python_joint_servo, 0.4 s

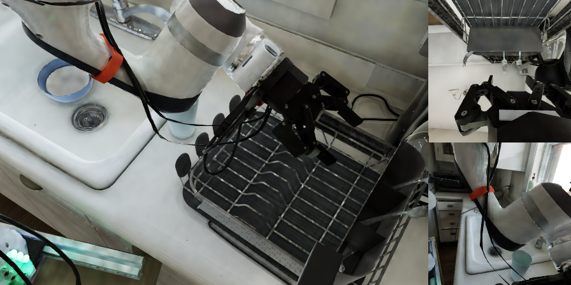R joints -51 9 -4 -123 -92 128 128, 246 -625 253, -37 -85 -38, 91 -40 0, 88. Camera -128 -498 756, 54 13 -83, 23 -97 0
arm.servo_j([-0.894, 0.159, -0.064, -2.138, -1.612, 2.227, 2.239])
arm.gripper.move(0.088)

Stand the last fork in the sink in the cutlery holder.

arm.servo_j([-0.895, 0.161, -0.063, -2.137, -1.614, 2.226, 2.241])
